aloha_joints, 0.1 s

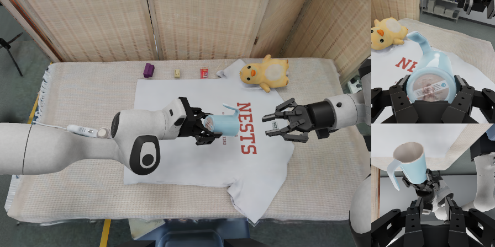R joints 6 14 -39 -126 57 75 -13, 427 -256 257, -8 95 -29, -100 -7 3, 36. L joints 53 61 -72 -145 22 187 4, 467 -102 173, 18 -85 -50, -94 -30 16, 67. Camera 185 -22 842, 40 2 -92, -1 -100 -3
[0.930, 1.066, -1.264, -2.531, 0.391, 3.272, 0.074, 0.79, 0.110, 0.248, -0.674, -2.202, 0.996, 1.307, -0.228, 0.42]

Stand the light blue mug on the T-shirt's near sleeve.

[1.138, 1.527, -1.309, -2.475, 0.538, 3.046, 0.347, 0.32, 0.077, 0.425, -0.598, -2.084, 1.149, 1.201, -0.271, 0.42]
